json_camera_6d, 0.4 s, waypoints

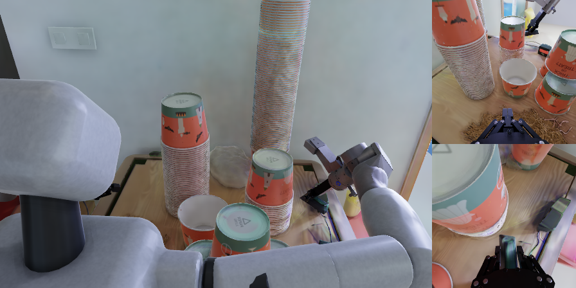R 305 168 1015, -24 48 84, 89 -24 39, 29. L -273 121 875, 82 17 55, 43 46 -78, 0. Camera 810, 1 -87 -50
{"right": {"position": [0.305, 0.168, 1.015], "rotation": [-0.389, -0.844, 0.369, 0.889, -0.239, 0.391], "gripper": 0.029}, "left": {"position": [-0.273, 0.121, 0.875], "rotation": [0.381, -0.872, -0.308, 0.427, 0.461, -0.778], "gripper": 0.000}}

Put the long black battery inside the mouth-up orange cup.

{"right": {"position": [0.300, 0.144, 0.955], "rotation": [-0.463, -0.784, 0.413, 0.850, -0.262, 0.456], "gripper": 0.014}, "left": {"position": [-0.273, 0.121, 0.875], "rotation": [0.382, -0.871, -0.308, 0.426, 0.462, -0.778], "gripper": 0.000}}
